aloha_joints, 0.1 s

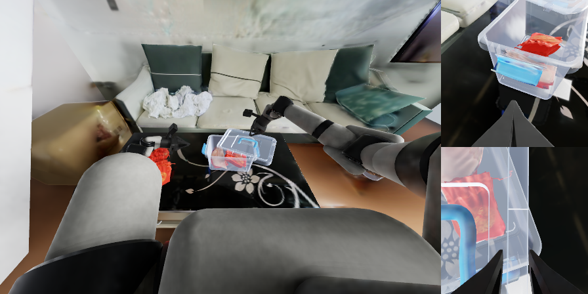R joints -43 31 -37 -89 -1 51 -63, 610 -123 198, 16 38 -91, 91 -42 -1, 24. L joints -1 39 9 -96 14 5 -79, 547 236 173, 30 -86 -42, -95 -33 -1, 0. Torso joints 363. Base. Camera 64 58 645, 70 0 -71, -1 -100 0
[-0.013, 0.682, 0.159, -1.671, 0.252, 0.085, -1.382, 0.00, -0.753, 0.547, -0.641, -1.549, -0.023, 0.892, -1.093, 0.27, 0.363, 0.000, 0.000, 0.000]

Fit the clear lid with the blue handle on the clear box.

[-0.013, 0.682, 0.159, -1.671, 0.252, 0.085, -1.382, 0.00, -0.814, 0.404, -0.671, -1.378, -0.114, 0.761, -1.181, 0.00, 0.363, 0.000, 0.000, 0.000]
